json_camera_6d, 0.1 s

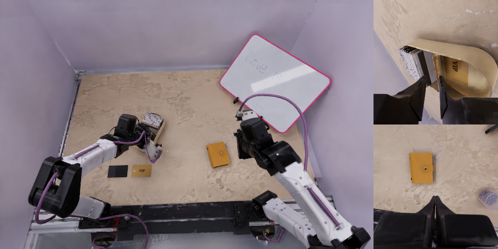R 201 87 808, -10 -14 99, 98 -17 8, 0. L -181 30 981, 47 -5 88, -42 87 27, 24. Camera 938, -2 -47 -88
{"right": {"position": [0.201, 0.087, 0.808], "rotation": [-0.155, -0.976, -0.150, 0.983, -0.168, 0.079], "gripper": 0.000}, "left": {"position": [-0.181, 0.030, 0.981], "rotation": [0.779, 0.497, -0.381, -0.418, 0.866, 0.274], "gripper": 0.024}}

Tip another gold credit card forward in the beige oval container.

{"right": {"position": [0.201, 0.087, 0.808], "rotation": [-0.153, -0.977, -0.150, 0.983, -0.166, 0.079], "gripper": 0.000}, "left": {"position": [-0.178, 0.042, 0.988], "rotation": [0.802, 0.361, -0.476, -0.312, 0.932, 0.183], "gripper": 0.016}}
